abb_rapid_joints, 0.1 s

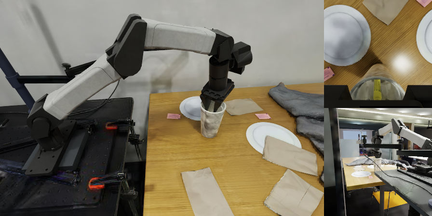R joints 14 153 139 -64 -9 -31, 503 129 130, 15 20 -97, 72 -69 -3, 28. Camera 328 -360 554, 0 78 -63, 100 -5 -6
MoveAbsJ [14.0,153.5,138.7,-63.8,-9.0,-31.2], vmax, fine, tool0;
g_MoveTo 28.2;

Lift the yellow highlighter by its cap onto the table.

MoveAbsJ [14.2,154.9,140.4,-65.0,-7.2,-31.3], vmax, fine, tool0;
g_MoveTo 27.8;
